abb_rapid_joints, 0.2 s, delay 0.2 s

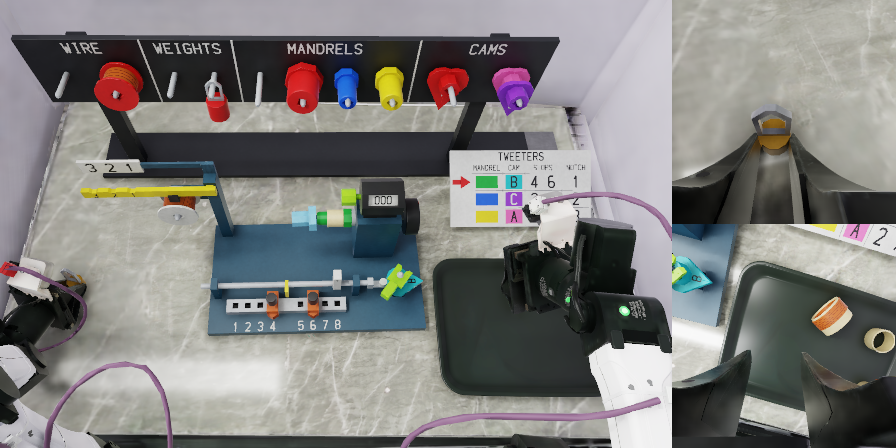R joints -6 61 58 -48 -13 -17, 268 -305 191, 62 17 -76, 27 -96 1, 47. L joints 45 106 27 46 55 28, 332 453 23, 92 -25 -31, -26 -96 0, 27. Camera -24 5 951, 46 -3 -89, -2 -100 3
T_ROB_R: MoveAbsJ [-6.1,61.4,57.7,-48.4,-13.4,-16.7], vmax, fine, tool0;
T_ROB_R: g_MoveTo 46.7;
T_ROB_L: MoveAbsJ [44.8,105.8,27.1,46.1,54.9,27.5], vmax, fine, tool0;
T_ROB_L: g_MoveTo 27.0;

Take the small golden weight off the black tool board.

T_ROB_R: g_MoveTo 45.5;
T_ROB_L: g_MoveTo 67.0;
